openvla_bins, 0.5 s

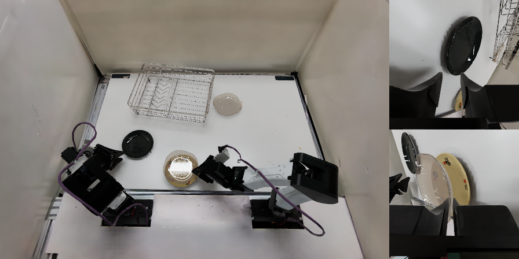R 5 178 928, -51 -19 84, 66 54 53, 5. L -340 120 970, 29 -28 92, 41 -83 -38, 35. Camera 943, -1 -51 -86

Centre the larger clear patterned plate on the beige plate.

128 129 129 129 128 129 0 128 128 128 128 128 128 106
